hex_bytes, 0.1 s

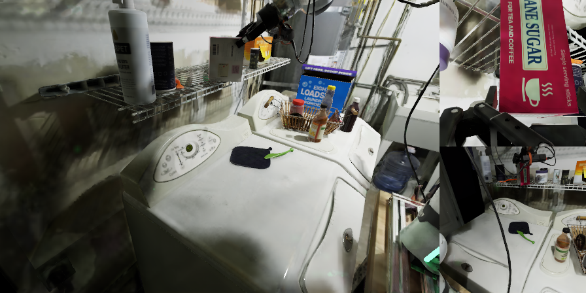R 56 72 838, -77 64 -8, 11 0 -99, 84. Camera 499, 3 51 86, 100 -6 0

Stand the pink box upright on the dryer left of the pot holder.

8057FC8017FF80F804000
